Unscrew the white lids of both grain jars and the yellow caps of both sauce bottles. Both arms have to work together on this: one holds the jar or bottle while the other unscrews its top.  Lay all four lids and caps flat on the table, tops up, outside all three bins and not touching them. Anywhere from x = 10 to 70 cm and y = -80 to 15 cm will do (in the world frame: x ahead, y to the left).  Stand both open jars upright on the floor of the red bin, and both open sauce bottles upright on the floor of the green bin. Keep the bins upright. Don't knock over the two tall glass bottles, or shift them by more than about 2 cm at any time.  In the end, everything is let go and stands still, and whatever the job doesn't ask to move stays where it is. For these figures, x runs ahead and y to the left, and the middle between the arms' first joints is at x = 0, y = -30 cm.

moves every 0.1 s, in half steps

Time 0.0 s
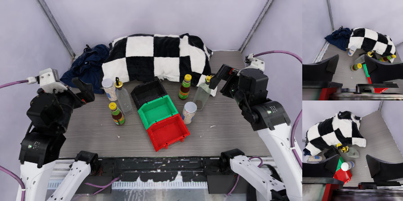C560 R568640350505544590594529481092 L428627339492520598596476513092

R475500495505488498500 L519526490489522515464
R451498489511474497500 L539554480480542528464
R405500474523452497500 L560584467468568540473
R371492464531434497500 L570604457463584546500
R345486461540422498500 L574610450465592542500
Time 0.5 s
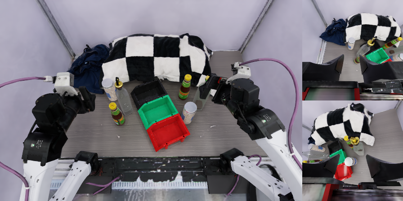C560 R554645345483540590596528506092 L434638336511535593599492491056

R337482463543420497500 L581612447466598536500
R334480468546422496491 L574604459472588525500
R333480470548426497491 L567590471477574517500
R333478470550432501493 L548568488484550507500
R331476469552436502500 L536546497492532502500
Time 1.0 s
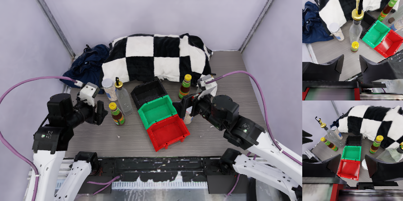C560 R523648335441525577580519556084 L443657331539555574589499454056

R336480469549442502500 L523520499500518500500
R343478469547448506500 L518502501505512498500
R372476474542460507500 L514490503508510498500
R396468476537468512500 L511488504508510498500
R431466484530480512500 L511488504508510498500
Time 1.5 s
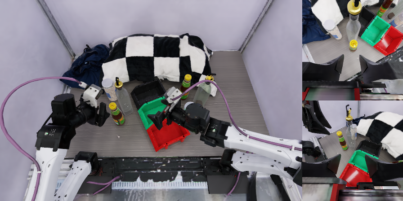C560 R498654329422518559561505579084 L445660331541557571587498451056

R451474489522486510500 L511488504508508498500
R472476496516492509500 L510488503507508499500
R483478497512496507500 L505492503505504498500
R491480500509498505500 L503494502
R494482499509498505500
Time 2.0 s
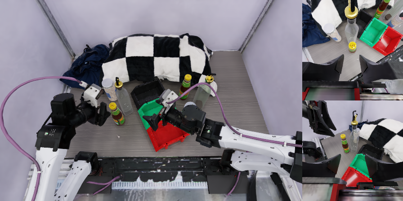C560 R493653328418512556557501582084 L446659331544555571585499448056

R493484501507498504500
R493484501507498504500
R494488499505498503500
R496492500
R498494499
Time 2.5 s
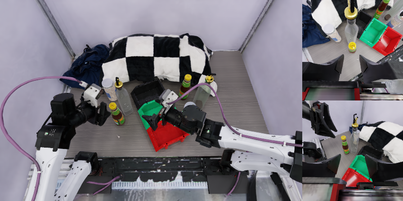C560 R492651328418509556556500583084 L446659331545554571585499447056

hold
hold
hold
L506512515502498501500
L513520530504496500500
L523542545504496500500
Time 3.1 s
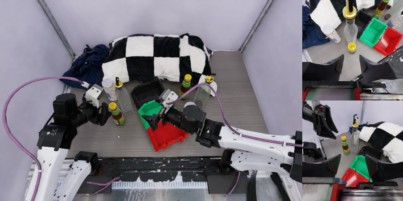C560 R492651328418509556556500583084 L448661332546554571584500446056

L528552557505494498500
L525554558503492499500
L520548555503490499500
L513528542505490498500
L507518532504492497500
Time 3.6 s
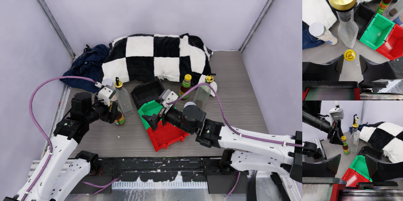C560 R492651328418509556556500583084 L453673339546557568583499445056

L502504522504492497500
L500496516503492499500
L500498512503494499492
L500500509500494500492
L498502508500494500483
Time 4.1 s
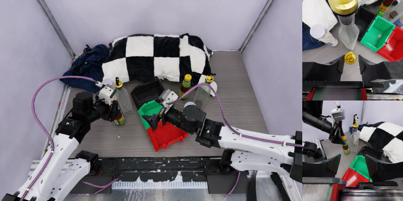C560 R492651328418509556556500583084 L453673341546555570584500445047

L498504508500494500488
L497504505500494500471
L500504504500496500478
L500504500498498499482
L500504500500500500483
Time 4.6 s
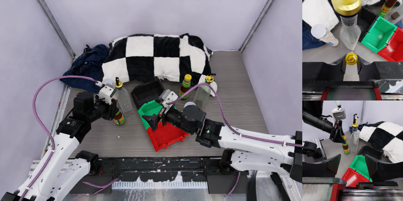C560 R492652328418509556556499583084 L453673342544555571585500448034

L499500497497500501483
L498496492
L493486487
L491478483
L489468478
L489460475
L493450475497504501490
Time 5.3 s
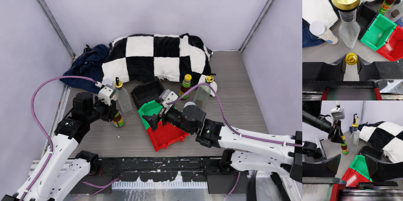C560 R492652328418510556556499583084 L453673339544558569585499448034

L497440477498506499490
L505428480501512498490
L514418483502516497490
L529408484504526493490
L541404484502534492490
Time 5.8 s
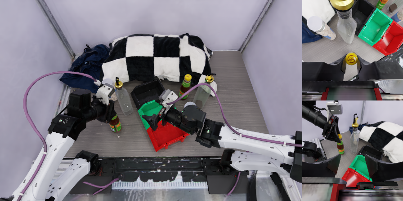C560 R492652328418510556556499583084 L452668334544565561584495445034

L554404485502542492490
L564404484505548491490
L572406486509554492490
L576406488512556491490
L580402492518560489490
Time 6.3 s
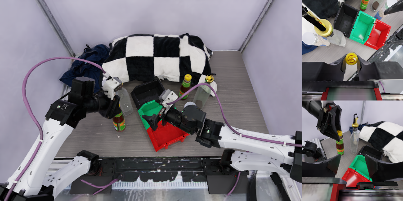C560 R492652328418510556556499583084 L460659333555568548571492430034

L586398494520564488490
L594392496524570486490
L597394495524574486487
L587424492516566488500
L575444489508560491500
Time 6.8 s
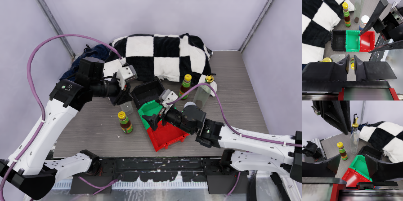C560 R492652328418509556556499583084 L479642337575559531539499408017

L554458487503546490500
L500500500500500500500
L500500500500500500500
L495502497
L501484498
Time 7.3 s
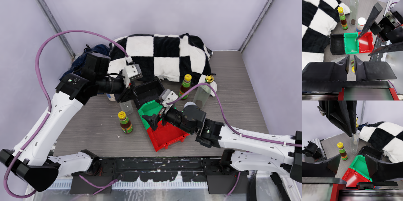C560 R492651328418509556556499583084 L482642338577558526532499405017

L501484498
R486504497501510503495 L485478489502486497500
R472510493502520505495 L472474480502472497500
R440530476502530505500 L440464476505446491500
R418548465499540506500 L412458473508428486500
R411560466499544506500 L390454488513416482500
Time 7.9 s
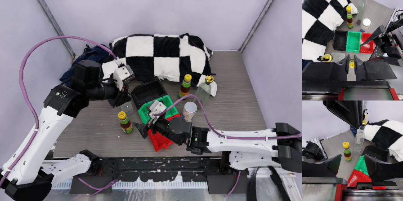C560 R481658320421511560560497580079 L474638334571555544552501415017

R416558471499546511500 L380456506515408478500
R438552500499538513500 L377464522514404476500
R454548520501530514500 L379470528513404473500
R478538531500520512500 L379468528515406469500
R488530530500514509500 L377464527519406467500
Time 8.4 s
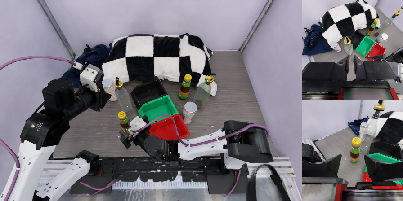C560 R468671316429511570570496572079 L453632336543540581589496454017

R498514524499510506500 L376460524522408464500
R502504522499510506500 L377460522525410464500
R505504516500508504500 L389464518523420467500
R506508515498508503500 L400466515524428470500
R506512515499508502500 L427474512517448478500
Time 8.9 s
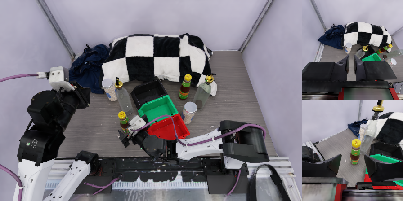C560 R467670317430508571571498571079 L434628339505524597598481499017

R507516516498508499500 L446482506513462485500
R507514513498506499500 L465482501509476492500
R507510508 L478486499507484495500
R504506505 L483488497504490497500
R503504499 L488490498504492497500
